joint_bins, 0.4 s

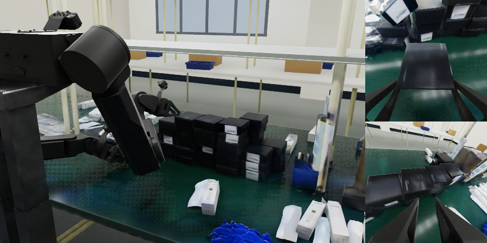R joints -30 -3 42 -80 36 -55 81, 528 -92 255, 76 -48 -44, -43 -88 23, 35. L joints 0 -19 -32 95 18 23 -31, 413 152 62, 80 -12 -58, -16 -99 -1, 96. Camera -549 -744 627, 83 47 -31, 50 -87 0

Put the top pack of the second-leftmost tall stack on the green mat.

131 124 122 128 130 133 122 91 128 128 128 128 128 128 128 205
